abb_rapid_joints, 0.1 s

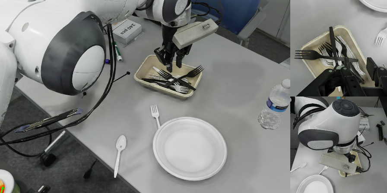R joints 3 46 5 -75 -10 120 -63, 732 70 151, -2 -9 -100, -97 26 0, 35. Camera 107 -338 841, 50 43 -75, 65 -76 0
MoveAbsJ [3.3,46.1,5.2,-75.4,-9.9,119.6,-63.0], vmax, fine, tool0;
g_MoveTo 34.8;

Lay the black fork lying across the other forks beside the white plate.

MoveAbsJ [3.2,51.5,5.4,-66.5,-10.4,115.8,-66.6], vmax, fine, tool0;
g_MoveTo 34.6;
